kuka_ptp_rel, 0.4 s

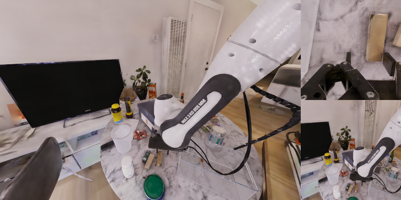R joints 40 43 -15 -112 20 152 64, 544 248 24, -1 -1 -100, 80 60 -1, 56. Camera 331 530 527, 65 -61 -44, -69 -72 -3

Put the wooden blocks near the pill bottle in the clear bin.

PTP_REL {A1 -0.10, A2 -0.03, A3 0.07, A4 0.01, A5 -0.05, A6 0.05, A7 0.00}
GRIP(56.1)
